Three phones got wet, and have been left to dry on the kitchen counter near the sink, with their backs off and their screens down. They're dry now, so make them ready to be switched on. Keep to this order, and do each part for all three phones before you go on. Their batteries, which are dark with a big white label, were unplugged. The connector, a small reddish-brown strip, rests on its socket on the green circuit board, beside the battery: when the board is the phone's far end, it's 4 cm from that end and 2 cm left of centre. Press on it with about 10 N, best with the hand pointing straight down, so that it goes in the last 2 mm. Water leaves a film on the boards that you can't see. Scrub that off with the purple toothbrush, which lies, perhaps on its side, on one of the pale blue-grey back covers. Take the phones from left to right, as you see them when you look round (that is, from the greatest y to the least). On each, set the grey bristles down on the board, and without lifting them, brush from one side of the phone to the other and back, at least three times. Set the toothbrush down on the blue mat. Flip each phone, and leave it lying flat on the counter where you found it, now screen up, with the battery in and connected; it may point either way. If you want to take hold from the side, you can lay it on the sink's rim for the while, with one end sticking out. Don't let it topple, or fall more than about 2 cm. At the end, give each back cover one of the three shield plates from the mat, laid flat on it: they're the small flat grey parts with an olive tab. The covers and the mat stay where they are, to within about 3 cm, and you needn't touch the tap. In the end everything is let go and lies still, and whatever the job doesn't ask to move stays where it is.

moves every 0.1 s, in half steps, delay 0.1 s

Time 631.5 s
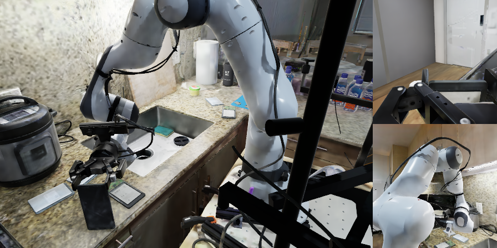C527 R441601363503495400400503497075e499502418

R481492505487504505490
R481494505489506506490
R482494507489506506490
R482490507489506506490
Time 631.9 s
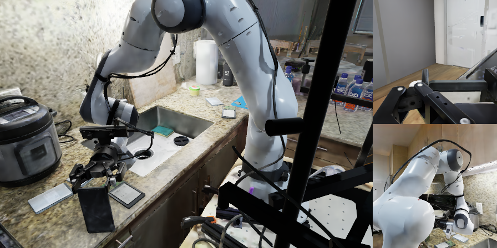C527 R440603362504494400400503496075e497505418

R482496507491506507490
R482502506491506505490
R481502505491506505490
R481506505493506506490
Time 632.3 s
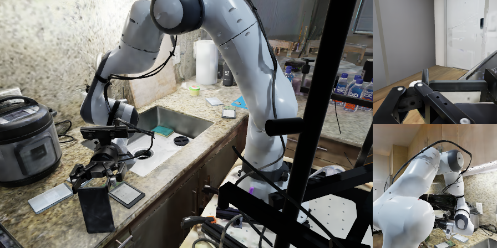C527 R440603363504492400400503496075e497505419

R481512505493506506490
R481512505493506506490
R481512505496506505490
R481512503496506505490
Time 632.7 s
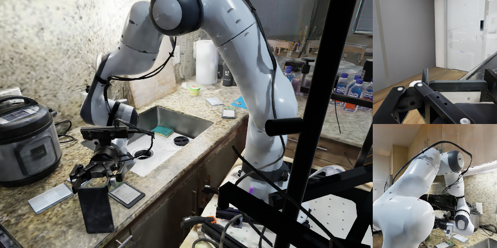C527 R440603363504491400400502496075e496506419

R483512504496506505490
R483512504496506505490
R483512504496506505490
R483512504496506505490
R481512503496506505490
R481514509497506503490
R481518514498506504490
R481520524498506504490
R481522533498506504490
R483524545500506504490
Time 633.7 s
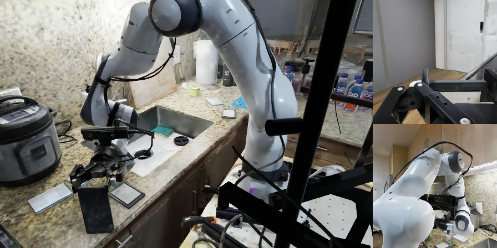C527 R440603363504490401400502496075e496507420

R484528552502506505490
R487530557507504505490
R488530560511504505490
R490532559517502505490
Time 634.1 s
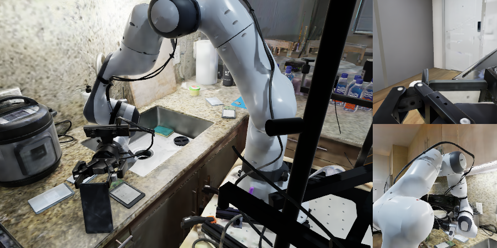C527 R439604369502491400400502498075e496508422

R491532557523502503490
R491534553531502504490
R490532548540502504490
R491534542549500503490
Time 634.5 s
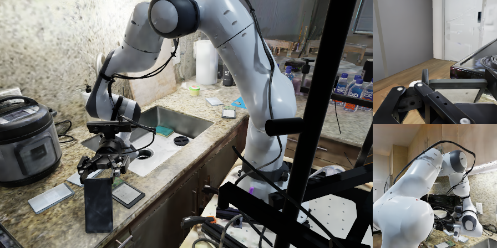C527 R439608377502499400400501498075e497507423

R493532536556500502490
R495528528558496503490
R497522523558494503490
R498518521558492503490
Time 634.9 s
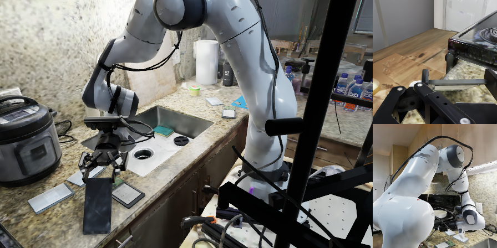C527 R437614383504524403400500496075e500502420

R498516521555490504490
R495516522552486505490
R493516521552484505490
R489516521550482506490
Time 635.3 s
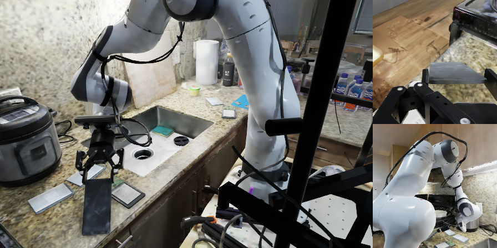C527 R436619386510550414401500489075e504497414

R484514522547480507490
R479514519546476509490
R472516519545474511490
R467518516543472512490
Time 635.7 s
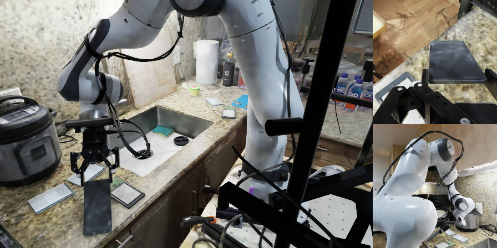C527 R433623389517570430403500477075e506494409

R463518515540470513490
R460518511539468515490
R459518511537468516490
R454520506536466517490
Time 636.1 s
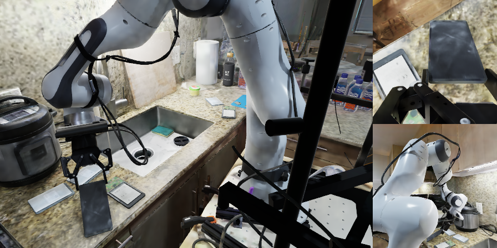C527 R429626390521584450408500461075e506494404

R452524506533466519490
R449526502532464518490
R449526498531464520490
R446526494528462521490
